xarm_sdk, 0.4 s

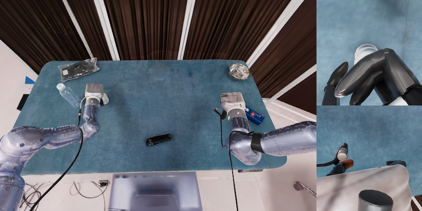R 439 -319 130, 7 -1 -100, 97 -21 7, 73, tips 1 82 133, -7 143 150, -15 76 83, -32 81 78, -49 78 72. L 573 292 44, 19 -11 -98, 98 11 18, 75, tips 9 79 133, 23 143 145, 24 81 83, 41 86 74, 58 82 68. Camera 146 -1 725, 48 -2 -88, -3 -100 1
right.set_servo_cartesian([439.4, -318.9, 130.3, 176.1, -0.5, 77.6])
right.set_gripper_position(656)
right.move_thumb(0.6, 82.0, 133.2)
right.move_index(-6.8, 142.6, 150.2)
right.move_middle(-14.9, 75.8, 83.0)
right.move_ring(-31.9, 81.0, 77.7)
right.move_little(-48.7, 78.2, 72.1)
left.set_servo_cartesian([572.6, 292.3, 44.1, 169.8, 7.6, 95.1])
left.set_gripper_position(670)
left.move_thumb(9.0, 79.0, 133.4)
left.move_index(23.4, 142.7, 145.0)
left.move_middle(24.4, 81.2, 83.0)
left.move_ring(40.6, 86.0, 73.9)
left.move_little(58.2, 81.9, 68.0)

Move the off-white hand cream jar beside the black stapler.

right.set_servo_cartesian([439.2, -318.9, 130.2, 176.1, -0.5, 77.5])
right.set_gripper_position(705)
right.move_thumb(0.6, 82.8, 132.4)
right.move_index(-7.0, 141.8, 150.2)
left.set_servo_cartesian([570.3, 292.1, 29.7, 169.6, 8.1, 95.1])
left.set_gripper_position(324)
left.move_thumb(7.5, 86.8, 126.3)
left.move_index(24.5, 131.6, 144.8)
